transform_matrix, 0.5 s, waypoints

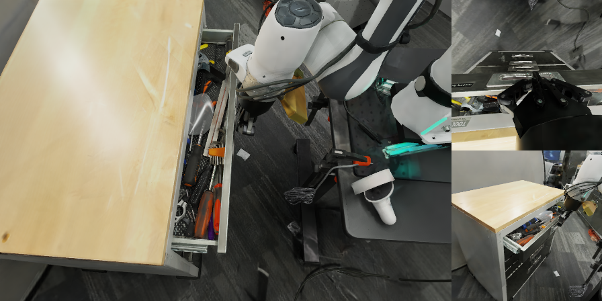R 454 88 -83, 22 3 -98, -2 100 3, 0. Camera 454 451 547, 4 -42 -90, -100 -9 -1
matrix: -0.975 -0.019 0.219 0.454 -0.012 0.999 0.033 0.088 -0.220 0.030 -0.975 -0.083; gripper: 0.000

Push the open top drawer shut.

matrix: -0.950 -0.027 0.311 0.551 -0.012 0.999 0.050 0.092 -0.311 0.044 -0.949 -0.080; gripper: 0.001
